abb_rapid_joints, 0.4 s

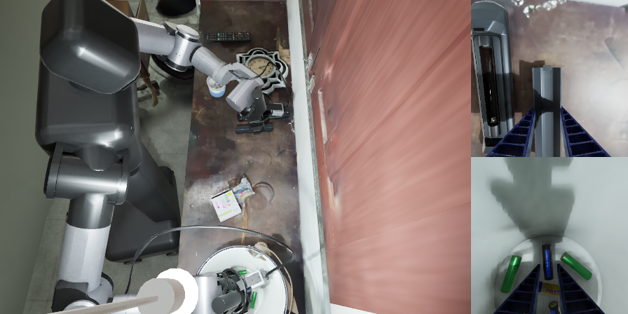R joints 19 -56 -17 -103 -65 58 -112, 286 -499 57, 46 5 -88, 24 -97 7, 26. L joints -56 23 -48 -74 39 81 43, 452 65 28, 26 -3 -97, -10 -99 0, 35. Camera 251 -472 1117, 7 37 -93, 98 -19 0
T_ROB_R: MoveAbsJ [19.4,-56.2,-16.7,-102.9,-65.3,57.9,-112.2], vmax, fine, tool0;
T_ROB_R: g_MoveTo 26.1;
T_ROB_L: MoveAbsJ [-56.2,23.1,-48.4,-73.8,39.1,80.5,43.0], vmax, fine, tool0;
T_ROB_L: g_MoveTo 35.1;

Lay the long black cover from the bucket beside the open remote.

T_ROB_R: MoveAbsJ [18.7,-55.7,-15.8,-102.0,-64.8,57.4,-112.6], vmax, fine, tool0;
T_ROB_R: g_MoveTo 21.6;
T_ROB_L: MoveAbsJ [-55.8,22.4,-48.9,-72.1,38.7,79.1,43.5], vmax, fine, tool0;
T_ROB_L: g_MoveTo 0.0;
